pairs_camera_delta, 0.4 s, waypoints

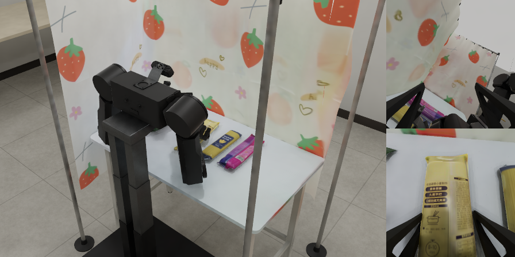R 39 28 2105, 34 30 89, 85 30 -42, 89. L -41 -172 1989, 79 -33 -53, -57 -4 -82, 99. Camera 1225, 0 -83 -56

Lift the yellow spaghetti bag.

R: position x=-4 y=+4 z=+5 rotation rx=-0.7 ry=-0.6 rz=-0.3 grip=-55 | L: position x=+0 y=+0 z=+0 rotation rx=+0.0 ry=+0.1 rz=+0.0 grip=+1
